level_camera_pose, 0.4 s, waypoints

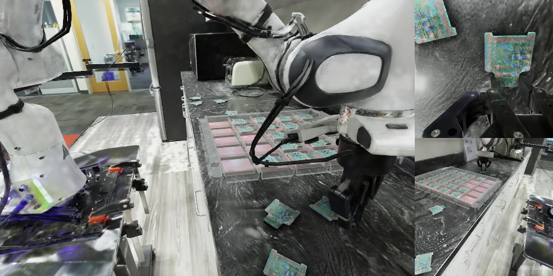R 254 311 265, 4 100 -9, 86 0 50, 32. Camera 324, -2 45 89, 100 3 0
R563578316504600491586500550032

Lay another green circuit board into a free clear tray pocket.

R563575316505599491586500550000
